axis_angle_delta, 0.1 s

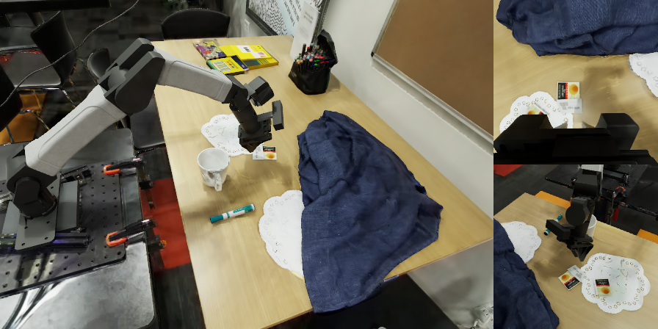R 564 110 53, 49 -2 -87, -37 -91 -18, 30. Camera 264 -476 650, 31 62 -72, 93 -37 9

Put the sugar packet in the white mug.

position: 1.2 0.0 1.1; rotation: 0.06 -0.96 -0.26 2.6; gripper: 3.0
